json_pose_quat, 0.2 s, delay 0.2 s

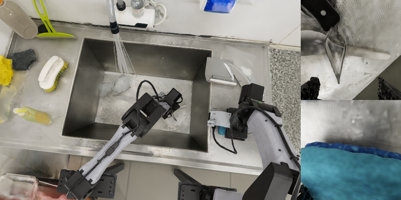R 262 -301 404, -5 -14 -99, 100 -7 -4, 64. L 380 -89 77, 14 -27 -95, 64 -71 29, 64. Camera 142 0 1153, 25 3 -97, 11 -99 0
{"right": {"position": [0.262, -0.301, 0.404], "rotation": [0.037, 0.729, 0.680, -0.067], "gripper": 0.064}, "left": {"position": [0.380, -0.089, 0.077], "rotation": [0.151, 0.923, 0.352, 0.019], "gripper": 0.064}}

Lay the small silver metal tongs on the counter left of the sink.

{"right": {"position": [0.266, -0.302, 0.402], "rotation": [0.049, 0.730, 0.679, -0.059], "gripper": 0.045}, "left": {"position": [0.366, -0.090, 0.055], "rotation": [0.136, 0.925, 0.354, -0.003]}}
